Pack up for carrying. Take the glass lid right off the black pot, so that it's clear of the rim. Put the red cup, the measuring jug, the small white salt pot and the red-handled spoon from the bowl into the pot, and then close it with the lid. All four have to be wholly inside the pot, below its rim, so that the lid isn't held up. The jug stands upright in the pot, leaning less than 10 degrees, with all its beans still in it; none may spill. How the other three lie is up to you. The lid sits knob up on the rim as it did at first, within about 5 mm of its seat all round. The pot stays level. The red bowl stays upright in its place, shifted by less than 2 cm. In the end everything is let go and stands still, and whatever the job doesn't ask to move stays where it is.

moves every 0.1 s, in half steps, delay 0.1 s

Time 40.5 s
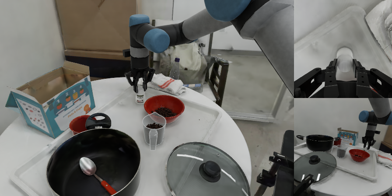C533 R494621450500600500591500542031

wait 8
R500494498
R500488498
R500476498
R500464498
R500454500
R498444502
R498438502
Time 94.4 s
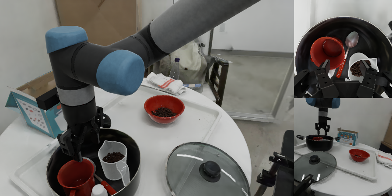C533 R467605349498600497543503590062

R704468561504508513500
R739468553506508513500
R762474535509510515500
R707480520506508511500
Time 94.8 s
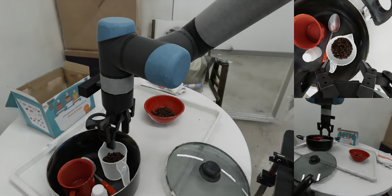C533 R490602356493600499545504589062

R713488499508508513500
R715496478508508513500
R726506458510508512500
R727514439512508512500
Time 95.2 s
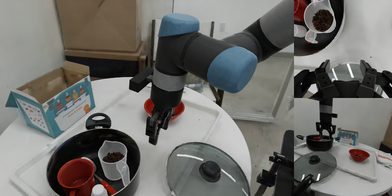C533 R516601356488599503548503588062

R708522426512508510500
R679526421512508508500
R643526426511506506500
R603520439509504505500
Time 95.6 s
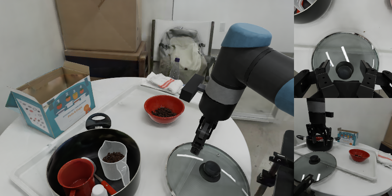C533 R541604348485598508551501586062

R564514458507504503500
R536508475
R518504487
R509500494
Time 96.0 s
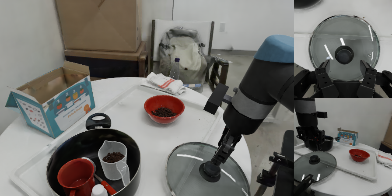C533 R548606343484598511552499585062

R506500497
hold
hold
hold
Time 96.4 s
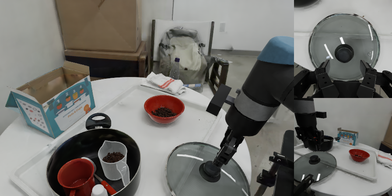C533 R549606342484598511552499585062

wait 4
R498512500
R496524503
R494534503
R494544501
